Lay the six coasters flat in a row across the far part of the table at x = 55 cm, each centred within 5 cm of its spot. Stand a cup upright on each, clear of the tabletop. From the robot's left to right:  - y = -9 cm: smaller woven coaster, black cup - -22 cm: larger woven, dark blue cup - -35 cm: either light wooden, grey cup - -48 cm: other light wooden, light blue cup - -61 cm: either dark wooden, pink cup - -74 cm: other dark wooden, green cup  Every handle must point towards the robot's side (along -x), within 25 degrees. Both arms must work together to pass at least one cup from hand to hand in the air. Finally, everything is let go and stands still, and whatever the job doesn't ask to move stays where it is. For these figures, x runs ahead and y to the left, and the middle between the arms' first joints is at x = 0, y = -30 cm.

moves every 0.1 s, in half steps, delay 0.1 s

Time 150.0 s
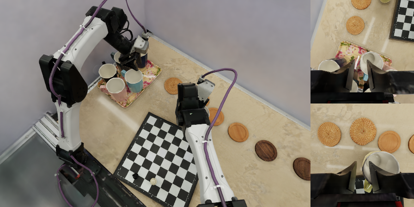C565 R534670324540571558582501443035 L479653366567571480469503405034

R509494503
R507494501
R504494501503500500465
R503498500500500500465
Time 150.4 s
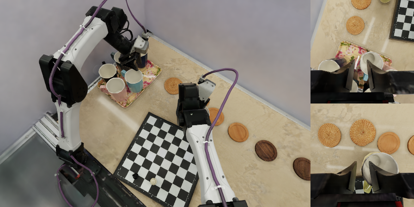C565 R535670325540570559582501443022 L479653366567571480469503405034

R500500500500500500478
R500504500499500499490
R500504500499502499490
R500504500499502499490
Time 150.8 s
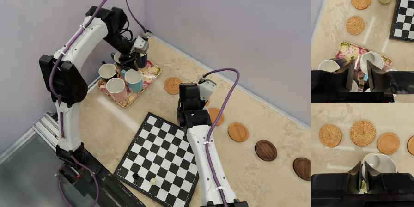C565 R535669324539571559582502443010 L479653366567571480469503405034

R501472504503502500490
R503442506506502500490
R510408504507502499490
R514378508511500500490
R547374490510496498491
R576382468506494497491
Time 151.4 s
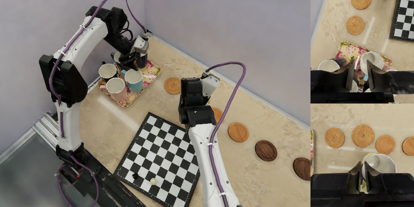C565 R536656326539568561582504443009 L479653366567571480469503405034

R591410449500492497491
R593418445501490496491
R579424451503488497491
R543442470506488497491
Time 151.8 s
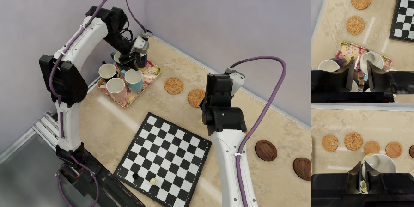C565 R554647317540570559582501443009 L479653366567571480469503405034

R535448478507484499491
R538454476507484499491
R556450471507484499491
R552444481511488497491
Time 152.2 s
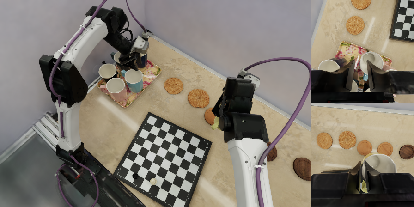C565 R560645312536572559585501447009 L479653366567571480469503405034

R561436481513490496491
R556438480513486496491
R558444475513484496491
R541452481511484497491
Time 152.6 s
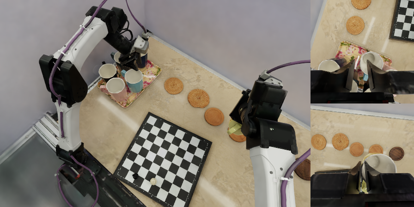C565 R571641307535571560586501449009 L479653366567571480469503405034

R549452478510486496491
R555452481511484494491
R563452475511482494491
R542454483513484496491
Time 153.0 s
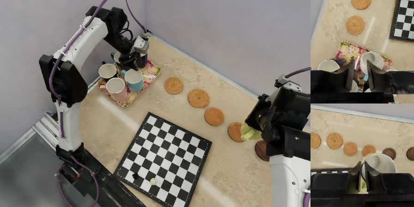C565 R581639302534572561588500452009 L479653366567571480469503405034

R549456478511484494491
R552460475511484494491
R559464474510480496491
R542466483510482496491
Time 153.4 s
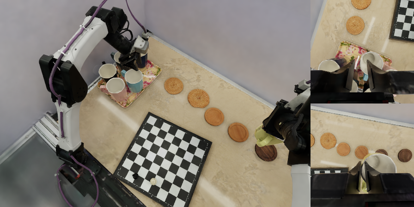C565 R592638296532571563589500455009 L479653366567571480469503405034

R549470478508484494491
R552472478510482493491
R558474478511480494491
R542474488511482494491
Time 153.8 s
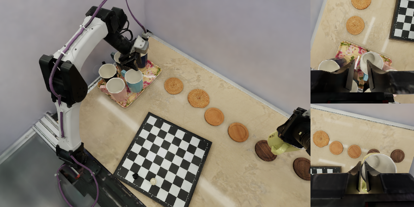C565 R602638290530571563590499457009 L479653366567571480469503405034

R551480485510484496491
R554486485508482494491
R561492484510480496491
R547492498510480496491
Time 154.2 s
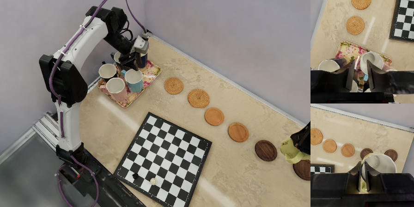C565 R611638283529571564592499460009 L479653366567571480469503405034

R559502496508482494491
R562512496507480496491
R568522494506478497491
R551516502507480499491
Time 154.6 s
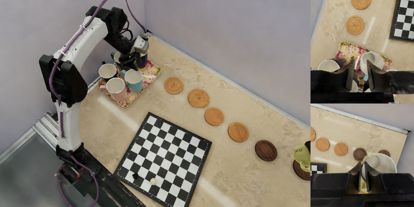C565 R621639278528570565593498463009 L479653366567571480469503405034

R557520497507482499491
R558520495507482499491
R565522494508480497491
R550518504508482497491
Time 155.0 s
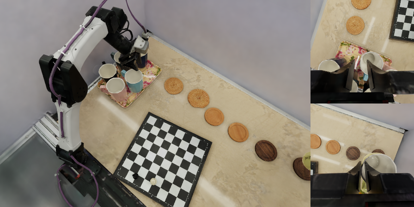C565 R631643273526571565594497466009 L479653366567571480469503405034

R547532498507482499491
R540538500507482501491
R540540502507482501491
R535538507507482501491
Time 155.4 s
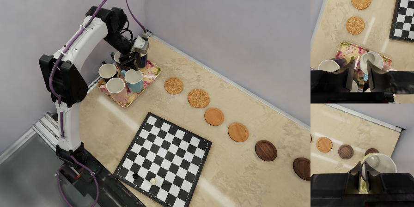C565 R639649268524572565595497468009 L479653366567571480469503405034

R521526512507484501491
R514522514508486500491
R507516518511488500491
R506518520511488500491
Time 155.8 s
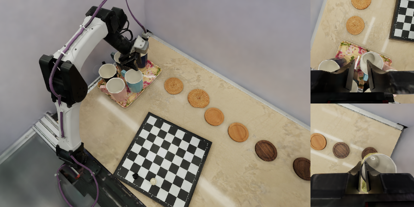C565 R642654266522573564595498470009 L479653366567571480469503405034

R504524521510488501491
R504522521510490501491
R507522521511490500491
R509528520510490501491
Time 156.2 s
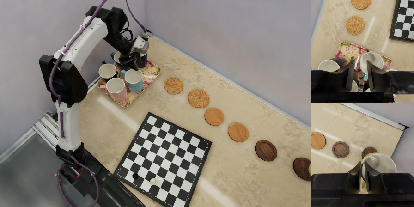C565 R642656266521573565596498471009 L479653366567571480469503405034

R509528520510490501491
R509520523510490501491
R507516524510492501491
R505518524510492501491
